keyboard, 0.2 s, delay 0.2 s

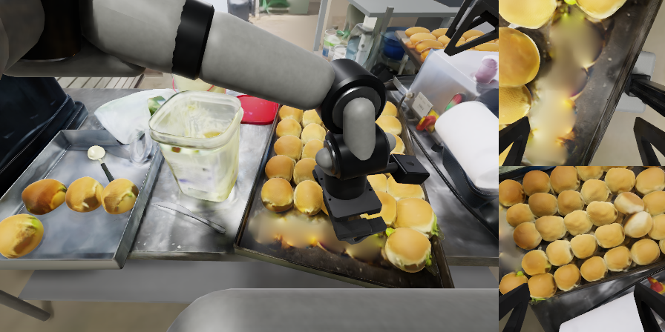R 356 153 458, -36 91 21, 50 0 86, 89. L 164 366 237, 27 96 2, 10 -1 -100, 88. Base. Camera 500, 0 71 70, 100 0 0

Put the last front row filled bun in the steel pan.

L> d31 r2 w1 e1
